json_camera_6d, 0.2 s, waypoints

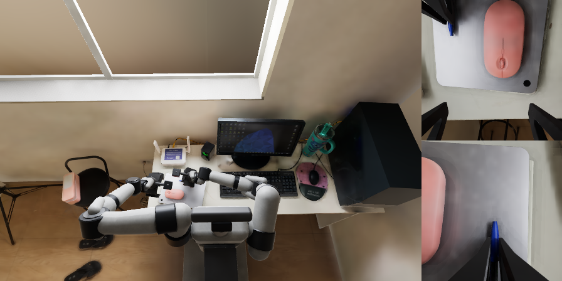R -161 235 1317, -54 34 77, 12 -87 47, 9. L -275 251 1218, 24 36 90, -14 93 -34, 79. Camera 1300, 0 -51 -86
{"right": {"position": [-0.161, 0.235, 1.317], "rotation": [-0.836, -0.343, -0.429, 0.117, -0.875, 0.470], "gripper": 0.009}, "left": {"position": [-0.275, 0.251, 1.218], "rotation": [0.961, 0.048, -0.272, -0.142, 0.931, -0.336], "gripper": 0.079}}

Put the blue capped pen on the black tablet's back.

{"right": {"position": [-0.163, 0.237, 1.317], "rotation": [-0.836, -0.343, -0.428, 0.117, -0.874, 0.471], "gripper": 0.030}, "left": {"position": [-0.275, 0.251, 1.218], "rotation": [0.961, 0.049, -0.273, -0.142, 0.931, -0.336], "gripper": 0.080}}
